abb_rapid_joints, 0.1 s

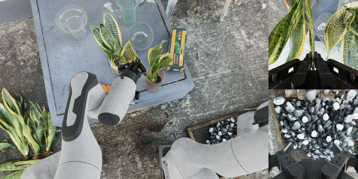R joints -59 41 -8 -138 37 171 -73, 114 -670 181, -3 10 -99, -96 -28 0, 85. L joints 24 -37 -54 -156 36 198 56, 444 -45 658, 83 -28 -49, 18 95 -24, 5. Camera 113 -47 1406, 26 2 -96, 0 -100 -2
T_ROB_R: MoveAbsJ [-59.1,41.0,-7.6,-137.7,37.0,170.5,-73.0], vmax, fine, tool0;
T_ROB_R: g_MoveTo 84.9;
T_ROB_L: MoveAbsJ [24.2,-37.4,-53.7,-156.1,36.1,197.6,56.0], vmax, fine, tool0;
T_ROB_L: g_MoveTo 4.9;

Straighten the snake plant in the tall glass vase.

T_ROB_L: MoveAbsJ [25.8,-40.1,-55.9,-156.8,34.2,198.3,55.3], vmax, fine, tool0;
T_ROB_L: g_MoveTo 0.1;
